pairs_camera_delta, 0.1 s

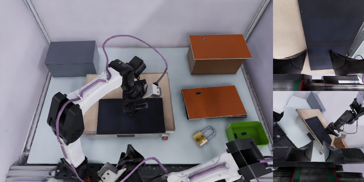R -39 216 727, -47 -64 61, 55 -75 -36, 37. L -16 62 904, 34 55 77, 2 81 -59, 86. Camera 937, -2 -54 -84

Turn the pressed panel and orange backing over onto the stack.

R: grip=+1 | L: position x=-4 y=+24 z=-23 rotation rx=-5.4 ry=-0.3 rz=+0.6
